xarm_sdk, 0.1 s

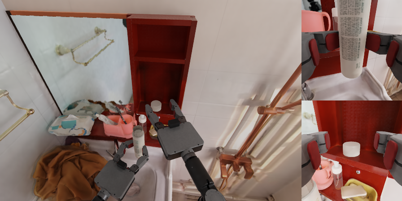R 599 -52 275, 95 30 0, 30 -95 -2, 106. L 532 50 56, 87 -49 -1, -49 -87 -3, 27. Base. Camera 75 -1 730, 78 -1 -63, -1 -100 0
right.set_servo_cartesian([598.8, -52.1, 275.2, -86.0, -89.0, -76.7])
right.set_gripper_position(850)
left.set_servo_cartesian([531.8, 50.3, 55.9, -100.4, -88.3, -108.8])
left.set_gripper_position(213)
base.move(0.0, 0.0, 0.0)

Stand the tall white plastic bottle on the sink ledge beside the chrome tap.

right.set_servo_cartesian([596.6, -52.7, 276.1, -88.0, -89.0, -74.7])
right.set_gripper_position(847)
left.set_servo_cartesian([531.9, 50.4, 55.9, -99.7, -88.3, -109.6])
left.set_gripper_position(17)
base.move(0.0, 0.1, 0.0)
